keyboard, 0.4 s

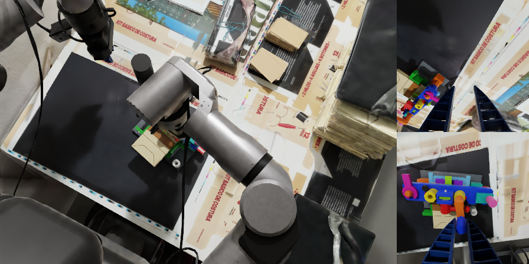R -68 795 180, -1 100 -1, 81 0 -59, 18. L -240 783 395, 6 100 -7, -6 7 100, 32. Camera 971, 0 98 22, 100 0 0

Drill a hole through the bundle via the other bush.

R> a2 w1 x6 L> x1
